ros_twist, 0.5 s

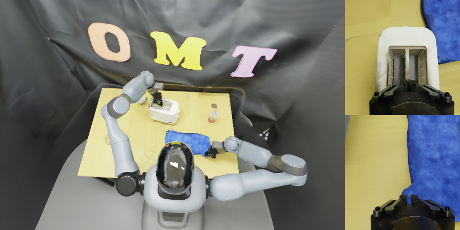R 288 -212 46, 1 43 -90, 100 -3 0, 9. L 608 124 191, -7 -29 -96, -98 22 1, 5. Camera -131 -2 1404, 48 3 -88, 5 -100 0

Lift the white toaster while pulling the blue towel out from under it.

right_twist: {linear: {x: -0.044, y: -0.037, z: -0.009}, angular: {x: 0.00, y: 0.00, z: 0.04}}
right_gripper: {position: 0.000}
left_twist: {linear: {x: 0.000, y: 0.000, z: 0.000}, angular: {x: 0.00, y: 0.00, z: 0.00}}
left_gripper: {position: 0.000}
